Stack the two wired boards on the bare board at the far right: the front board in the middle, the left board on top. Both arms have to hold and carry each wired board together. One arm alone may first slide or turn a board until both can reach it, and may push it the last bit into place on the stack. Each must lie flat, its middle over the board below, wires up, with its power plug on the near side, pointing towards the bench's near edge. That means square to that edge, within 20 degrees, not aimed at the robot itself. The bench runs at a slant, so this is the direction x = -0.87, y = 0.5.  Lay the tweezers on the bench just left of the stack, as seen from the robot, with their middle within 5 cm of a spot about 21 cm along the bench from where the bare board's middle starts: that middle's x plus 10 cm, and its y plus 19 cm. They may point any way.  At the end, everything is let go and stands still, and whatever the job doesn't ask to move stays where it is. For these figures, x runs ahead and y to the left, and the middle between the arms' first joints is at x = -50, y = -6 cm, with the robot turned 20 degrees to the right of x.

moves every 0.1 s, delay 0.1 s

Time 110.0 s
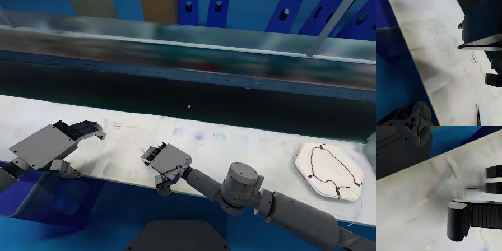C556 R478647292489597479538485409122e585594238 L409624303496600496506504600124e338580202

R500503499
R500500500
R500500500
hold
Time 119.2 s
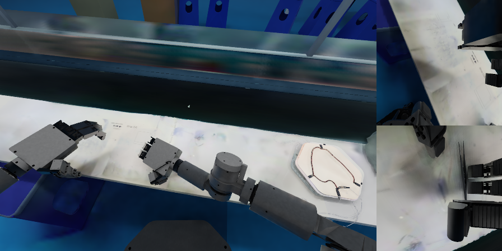C556 R475650304504600507549504413054e574591239 L409624303496600496506504600124e338580202

R506506494504500510487
R504506495503500508489
R501506497503500506489
R499505499502500505491
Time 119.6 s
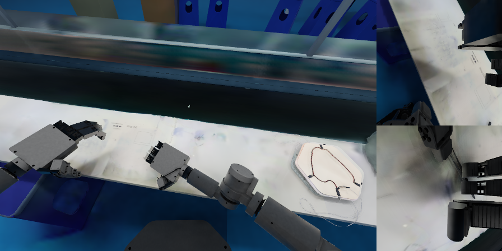C556 R478652303492599513547515413024e574597230 L409624303496600496506504600124e338580202

R500504499501500504493e496498500
R499504499501500502494e498497503
R499503500
R500504500
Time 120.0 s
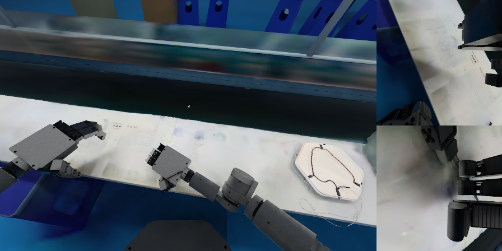C556 R477654302488598514547518413011e572597228 L409624303496600496506504600124e338580202

R500505500
R500504500
R500503500
R501503499
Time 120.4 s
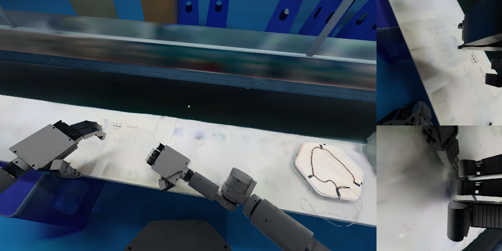C556 R476654303487598514547519414010e570596229 L409624303496600496506504600124e338580202

R501502499
R501502499
R501502500
R501502500
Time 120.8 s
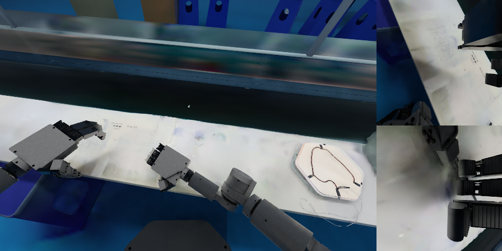C556 R476654303487598515547519414010e570596229 L409624303496600496506504600124e338580202

R501502499
R501502500
R501502500
R501502499
